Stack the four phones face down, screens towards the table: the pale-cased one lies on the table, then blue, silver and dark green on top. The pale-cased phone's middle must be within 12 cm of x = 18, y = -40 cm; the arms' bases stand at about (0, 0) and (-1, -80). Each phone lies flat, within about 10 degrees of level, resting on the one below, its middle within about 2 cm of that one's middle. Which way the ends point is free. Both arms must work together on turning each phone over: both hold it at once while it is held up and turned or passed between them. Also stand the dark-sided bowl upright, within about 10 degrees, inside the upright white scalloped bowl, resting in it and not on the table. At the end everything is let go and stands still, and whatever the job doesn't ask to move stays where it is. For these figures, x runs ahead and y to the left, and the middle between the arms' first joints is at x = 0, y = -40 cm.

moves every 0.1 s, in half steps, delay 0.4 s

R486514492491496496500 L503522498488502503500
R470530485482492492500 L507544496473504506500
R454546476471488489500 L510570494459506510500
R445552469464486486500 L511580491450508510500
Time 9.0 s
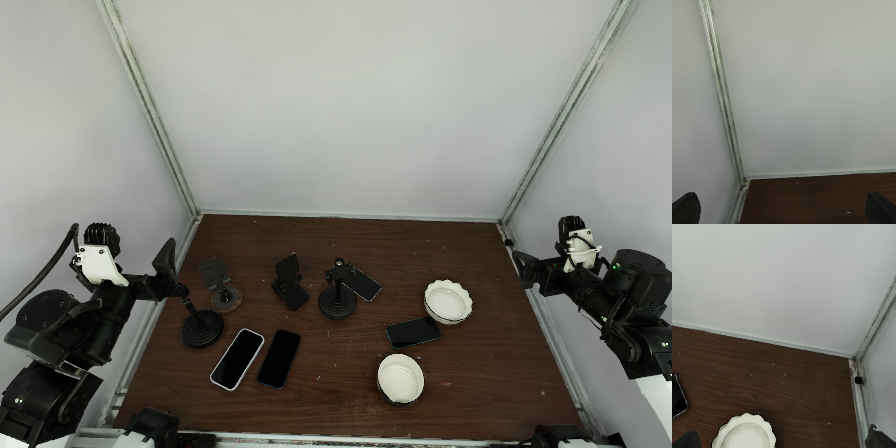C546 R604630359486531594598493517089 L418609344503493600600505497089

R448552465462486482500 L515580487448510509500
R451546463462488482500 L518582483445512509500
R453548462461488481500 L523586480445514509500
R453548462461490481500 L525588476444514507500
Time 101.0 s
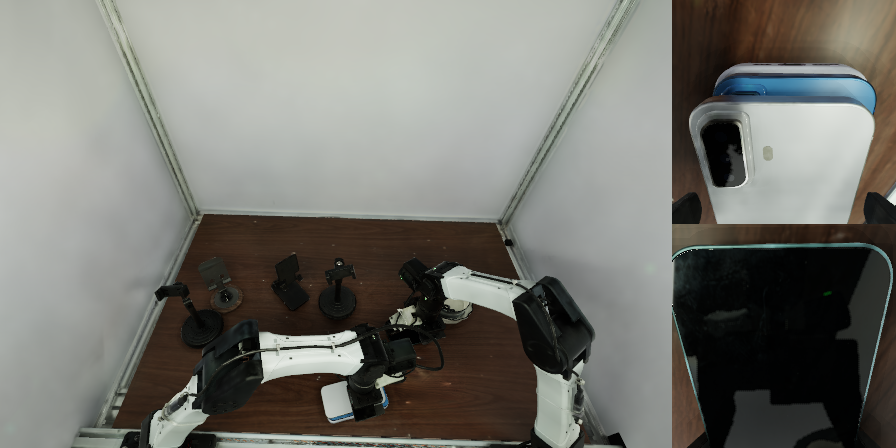C546 R562719356501600499475502597071 L516712313498600500526501403087

R486372487501502518490 L496422514503508461500
R491392484502502515490 L505458509500508472500
R483396478501504525490 L512464509501510465500
R470402471500508537490 L514458513503512457500
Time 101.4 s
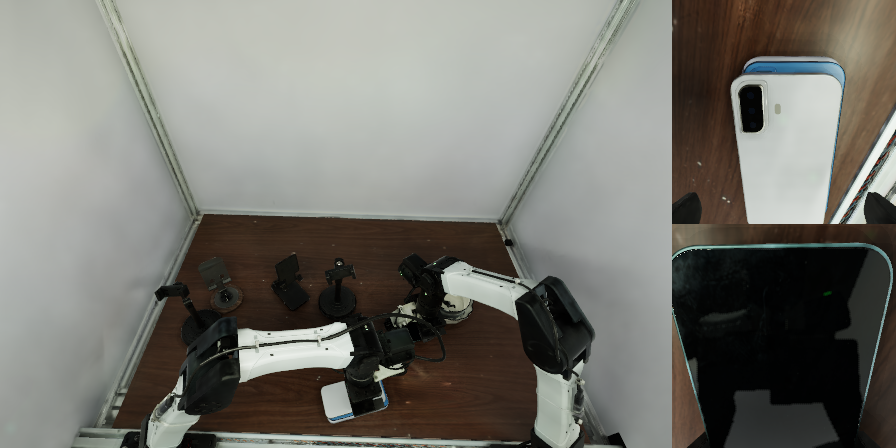C546 R561714357501600497475503597071 L515700314506600503526501403087

R457412465498510549490 L506446515504512447500
R449416463498512557490 L516424521508512438500
R447432459496512562490 L525418520508514433500
R443444461495512563490 L527424519508516433500
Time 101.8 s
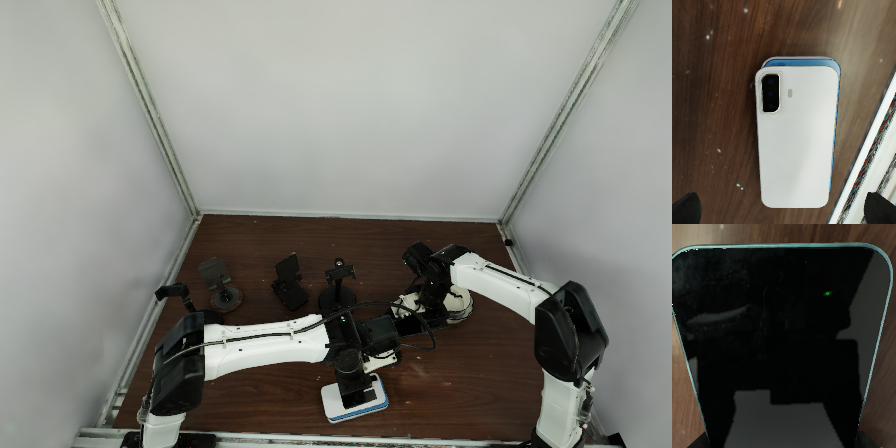C546 R558703355494600496475502597071 L512695315517599504525499403087

R437448467496514565490 L526430517509516435500
R433442472499514567490 L524430518509516435500
R430436475501514571490 L526424517511516434500
R430432475502512572490 L526418517511518431500
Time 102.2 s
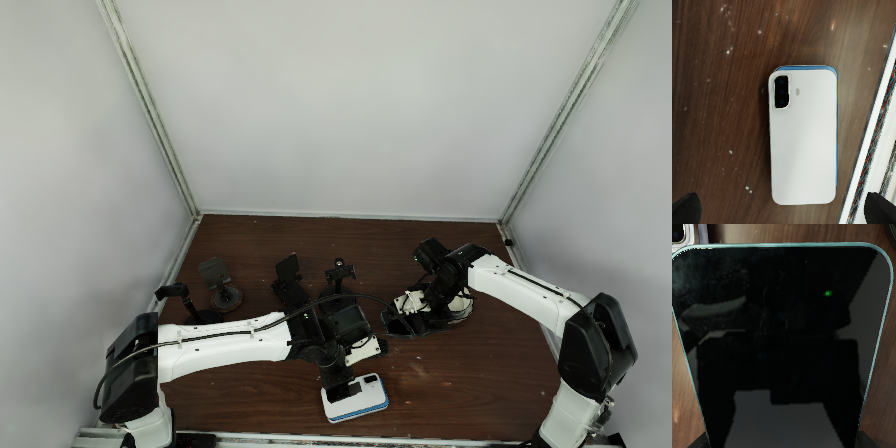C546 R552694348470595493479501598071 L509688318540592505523496403087

R429428476503512574490 L525416516511518431500
R428426479503510574490 L524414514514518432500
R428420479503510574490 L524412514514518432500
R426412480504508576490 L521410513516520431500
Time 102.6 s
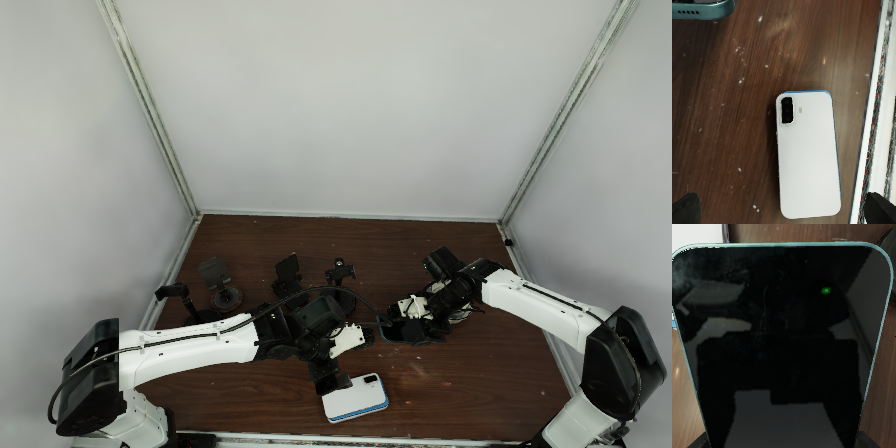C546 R547692343450586492485500599071 L507684321557582506520493402087

R424404477504506576490 L517408513516520431500
R424396472505504578490 L514404513517520430500
R427388473505504578490 L512402509517520430500
R429384474506504579490 L511398507519518429500
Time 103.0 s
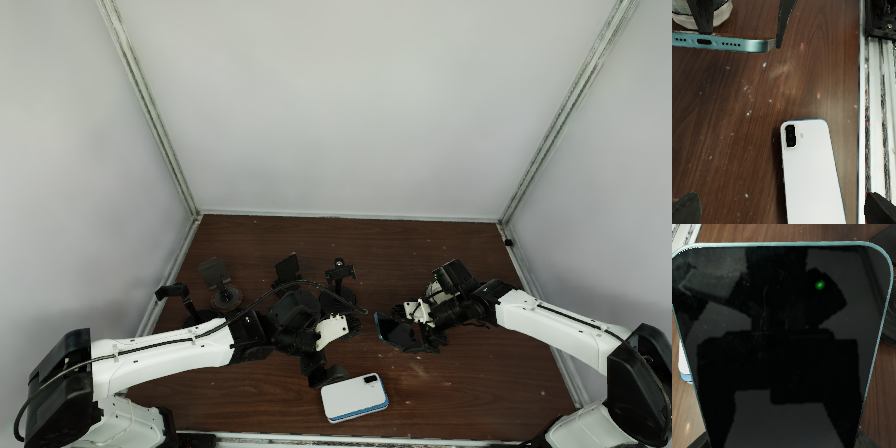C546 R540689338427568497495500600071 L507678324577564506516491402088

R432378474508504578490 L508396507517518430500
R437372474508502578490 L504394507517516430500
R440366472511502579490 L500392507520516431500
R443364473511504579490 L496396505520516431500
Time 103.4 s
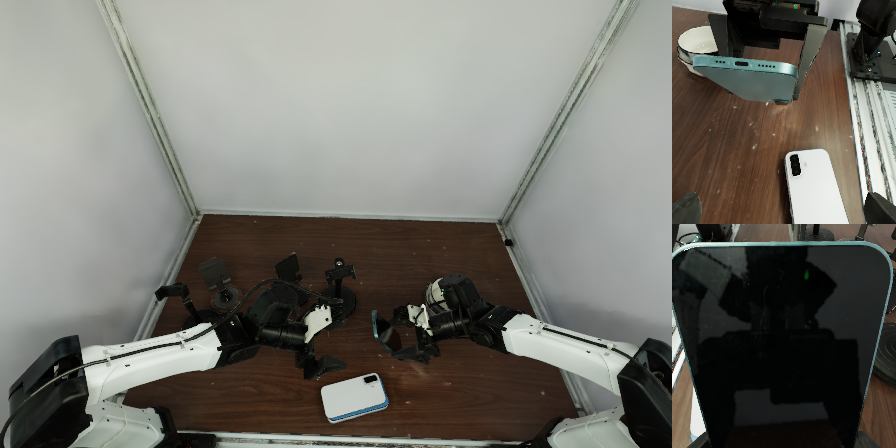C546 R532685334412547500502503600071 L506673327590543505510491401088

R460386479511504563490 L499416498517516446500
R478406490513504546490 L500436493515514462500
R495416503515506535490 L500448488514512476500
R499430505515506526490 L498460489511508482500
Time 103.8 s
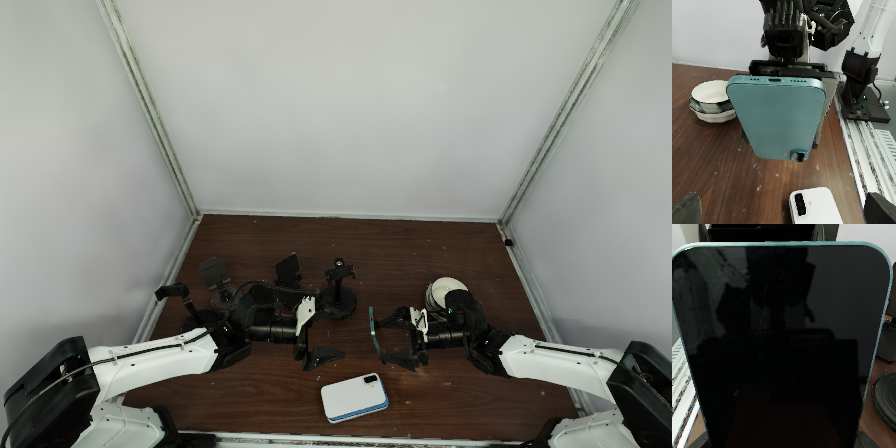C546 R525678330403525502503506600071 L506665330598521505507493400088

R502444503512506521490 L498472492509506488500
R502454503510506517490 L498476492508506491500
R501458502511504515490 L497482495507504492500
R502464499511502512490 L498490497504502495500
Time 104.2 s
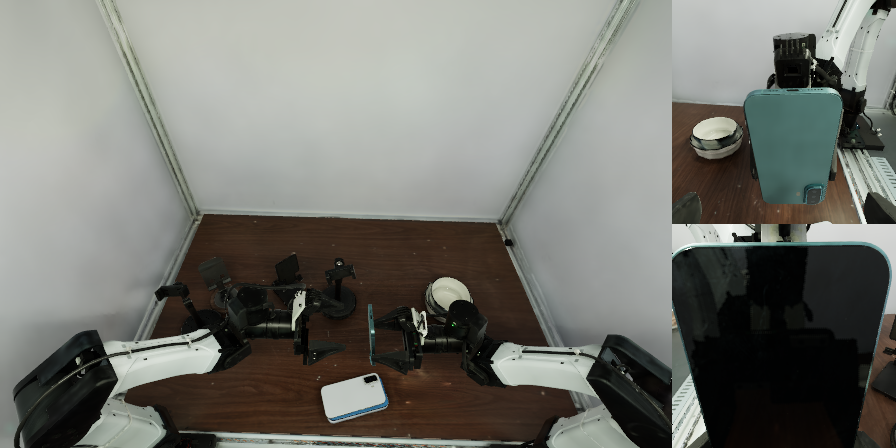C546 R520671328400509501502507600071 L506659330600506502502495400088

R501472497510502510490 L497494499
R501478495508500507490
R500486496505500504490
R499496498
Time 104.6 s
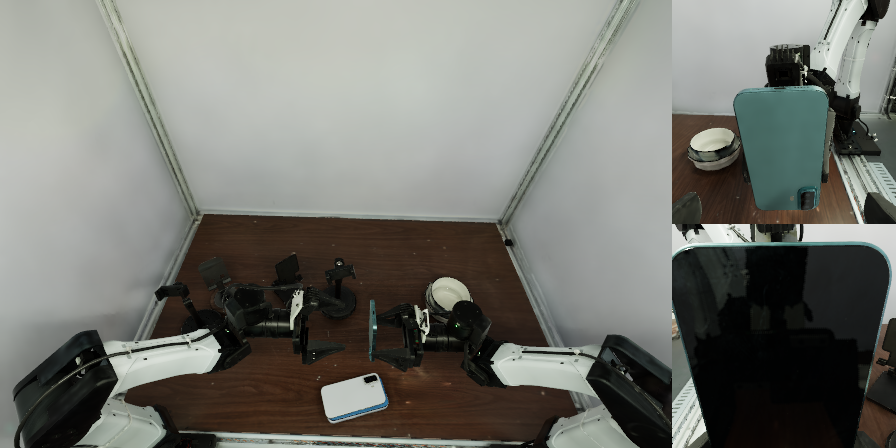C546 R520668329400505503504506600071 L506656329600501500500498400088

hold
R500506500
R500506500
R500506500
